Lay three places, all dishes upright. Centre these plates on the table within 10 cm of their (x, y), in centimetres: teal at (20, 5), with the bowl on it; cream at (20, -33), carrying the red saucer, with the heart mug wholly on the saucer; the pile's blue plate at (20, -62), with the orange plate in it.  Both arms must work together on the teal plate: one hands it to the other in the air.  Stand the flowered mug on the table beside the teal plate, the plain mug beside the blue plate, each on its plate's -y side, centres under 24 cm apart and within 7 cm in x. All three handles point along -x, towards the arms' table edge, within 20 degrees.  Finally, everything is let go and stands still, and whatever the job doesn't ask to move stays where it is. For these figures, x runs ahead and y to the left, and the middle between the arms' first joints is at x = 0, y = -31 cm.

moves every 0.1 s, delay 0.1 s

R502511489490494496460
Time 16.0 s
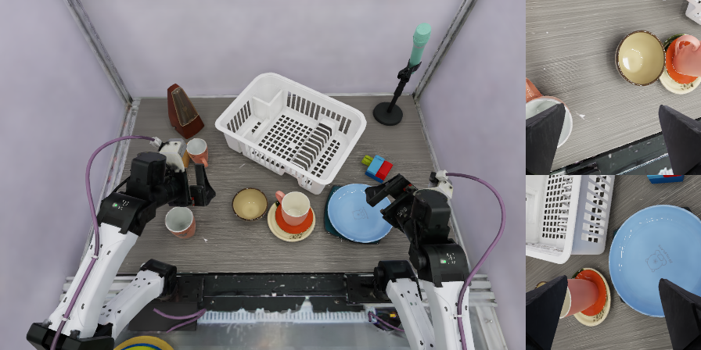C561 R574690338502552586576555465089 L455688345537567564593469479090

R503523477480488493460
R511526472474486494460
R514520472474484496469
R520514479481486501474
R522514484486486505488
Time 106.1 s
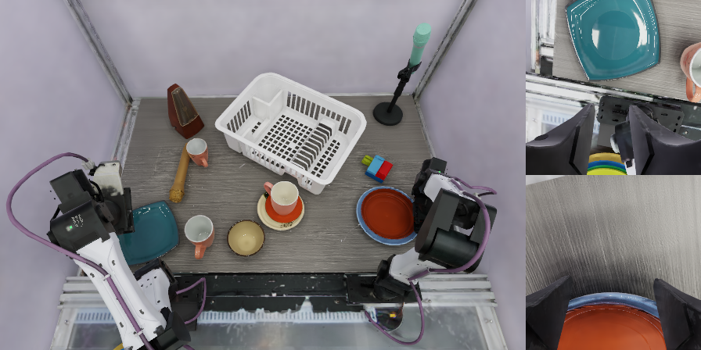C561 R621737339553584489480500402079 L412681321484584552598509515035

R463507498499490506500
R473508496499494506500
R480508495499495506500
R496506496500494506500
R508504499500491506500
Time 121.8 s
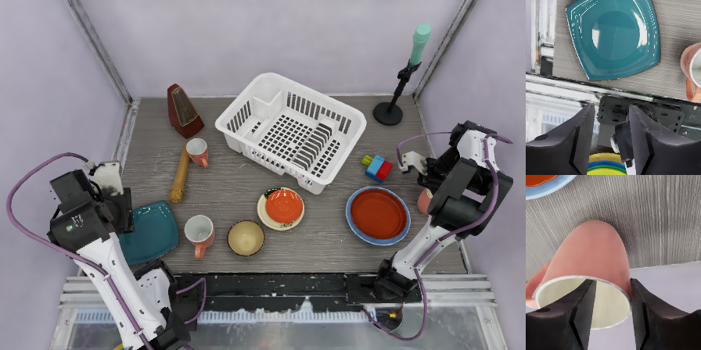C561 R627723360487599501521502598034 L412681321484584552598509515035

hold
R497488493497501501500 L495500517501489497500
R492478486494502503500 L491500534503478495500
R494459485495510501500 L494504559501474491500
R498443489498517497500 L496508577499471488500
R506438498508536490540 L503510585497471489500
R512438504516552484540 L509510586498472491500
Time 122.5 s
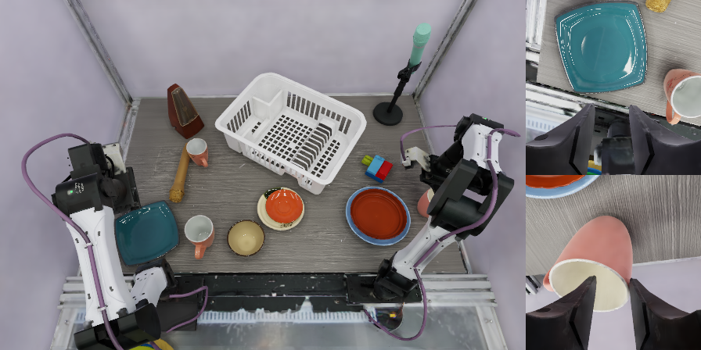C561 R625715357484599497529507596040 L413685336485589544596502529035

R511446500520561484540 L516509583499474494500
R512452501523563485516 L519507578500475496500
R512462501525563488511 L520509578501477498500
R511472497525563492500 L520515577501478499500
R511480496526562495500 L520521575501480500500
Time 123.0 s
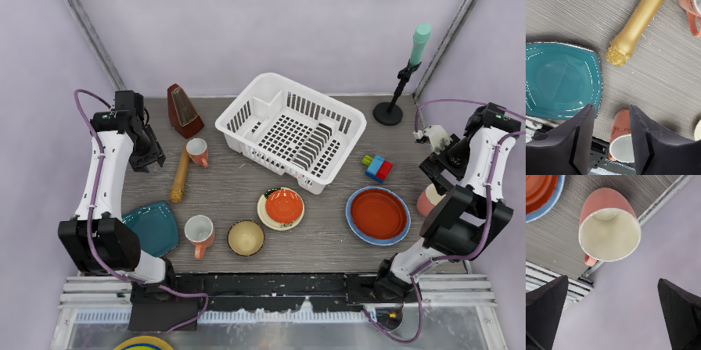C561 R625698353503598519580486558088 L421691369484593533587498549035

R512483496528561496500 L519524574502481501500
R511485496530560498500 L519529573504483502500
R511484496532559499500 L518533571505484502500
R512485496533558501500 L514534553505489502500
R513485496533557502500 L509533537504493501500
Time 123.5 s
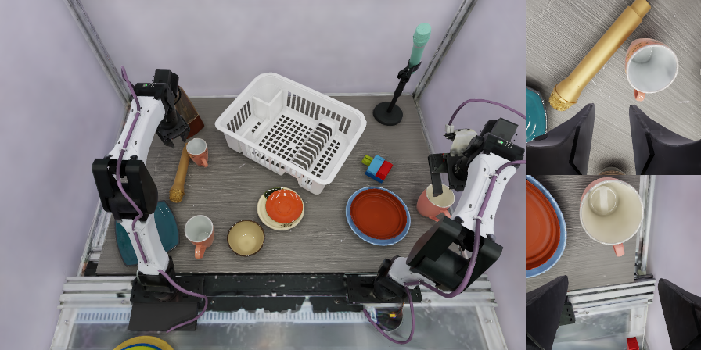C561 R624695344520593532598482488088 L431704397479593530579498562035

R513486497533551502500 L503521512501497502500
R514487499532547501500 L499511497498498502500
R514488501527535499500 L498508491496499502500
R514488503522526497500 L498507490495499502500
R514489506514514495500 L499506492496499502500
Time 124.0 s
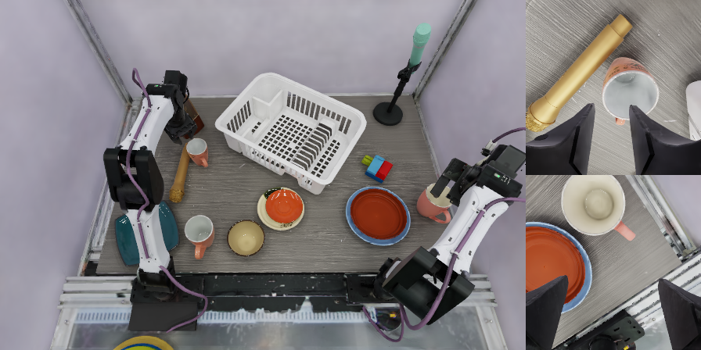C561 R623695336535585539576499435088 L433711403479593531577496563035

R512491506507505493500 L498506492496499502500
R512490509505501493500 L498505492496499502500
R513490510505501493500 L498505492496499502500
R512490510505501493500 L499505492496499502500
R512490510505501493500 L499505493497499502500
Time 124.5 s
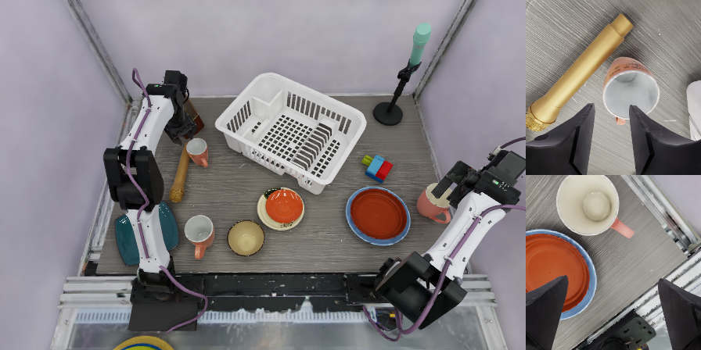C561 R623695334537584540571502430088 L433711403479593530577497563035

R512490510505501493500 L499505494497499502500
R512490510505500493500 L499504496
R512490510505500493500 L499502498
R511491509505501493500
R509493507504501495500
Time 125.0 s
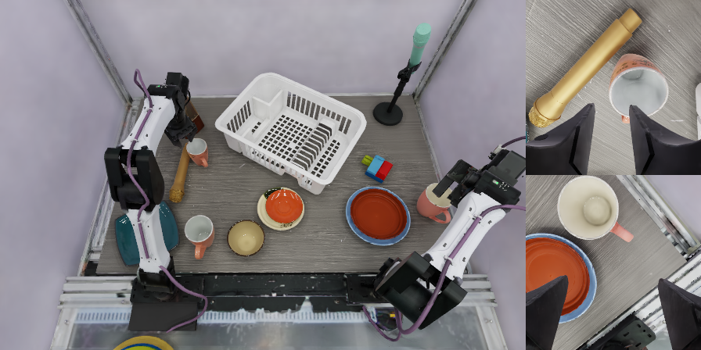C561 R624695335538583541571502430088 L433712401477593527577500564035

R506495504503501496500
R503498502
hold
hold
R499502499
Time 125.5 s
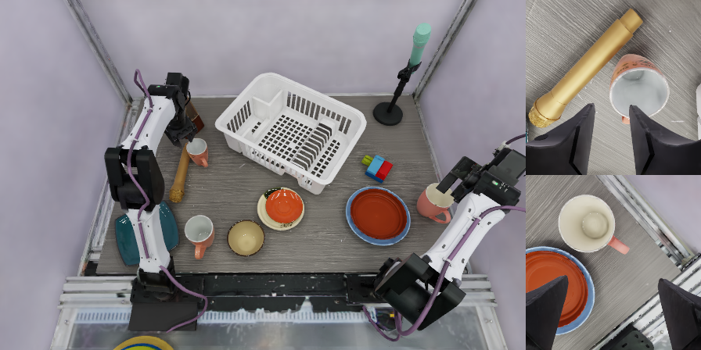C561 R627693337543579543571500429088 L433712401477593527577500564035

R498502499
R499501499
R499501499
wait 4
L502506505504500499500
L504512509508500498500
L504518508507500499500
L504514509508500499500
L503506512509500499500
